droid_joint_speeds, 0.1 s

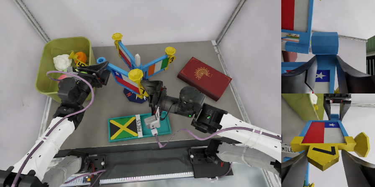R joints 52 61 45 6 -12 -91, 242 1 304, 42 89 -18, 12 14 98, 69. L joints -13 64 38 23 12 -99, 361 152 306, 90 -43 -6, 13 14 98, 38. Camera -33 32 816, 45 -3 -89, -7 -100 -1

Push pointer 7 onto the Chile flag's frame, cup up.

[-0.05, -0.32, -0.07, -0.39, -0.10, 0.01, 0.21, -0.03, -0.01, 0.01, -0.04, -0.17, 0.04, 1.00]
